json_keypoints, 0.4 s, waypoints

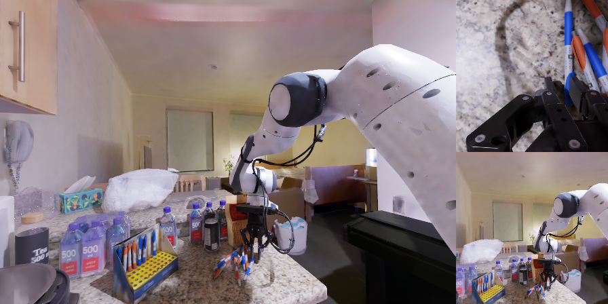R 506 -208 26, -18 37 -91, 93 38 -3, 23. Camera 113 326 417, 70 -71 1, -71 -70 -2
{"arm": {"points": [528.3, -252.3, 135.4, 486.3, -215.8, 26.9, 526.2, -199.7, 25.4]}}

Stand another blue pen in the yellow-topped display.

{"arm": {"points": [529.6, -249.6, 121.7, 491.3, -212.0, 12.3, 531.1, -196.3, 12.1]}}
